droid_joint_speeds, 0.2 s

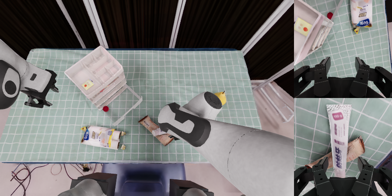R joints 43 -2 -26 -160 39 149 2, 327 -109 88, -14 31 -94, -91 -42 0, 60. L joints 4 -25 15 -146 7 122 68, 380 383 286, 0 0 -100, -98 17 0, 50. Camera 178 -7 869, 36 2 -93, 8 -100 1

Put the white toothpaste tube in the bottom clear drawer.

[0.03, -0.02, -0.02, 0.00, 0.00, 0.00, 0.01, 0.29, 0.00, 0.00, 0.00, 0.00, 0.00, 0.00, 0.00, 0.41]
